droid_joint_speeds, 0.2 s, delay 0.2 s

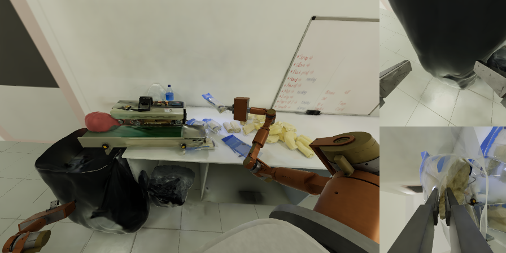R joints 137 -77 -20 -81 49 94 25, 750 -609 300, 87 45 -21, -19 -10 -98, 5. L joints 72 97 -94 -82 9 44 -16, 667 468 -84, 76 0 -65, 0 -100 0, 84. Base. Head -23 34. Camera 109 -23 691, 75 -35 -57, -40 -92 3

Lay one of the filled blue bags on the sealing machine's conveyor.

[-0.11, -0.70, -0.26, -1.21, -0.62, -0.37, 0.73, 1.00, 0.00, 0.00, 0.00, 0.00, 0.00, 0.00, 0.00, 0.00, 0.000, 0.000, 0.00, 0.00, 0.00]
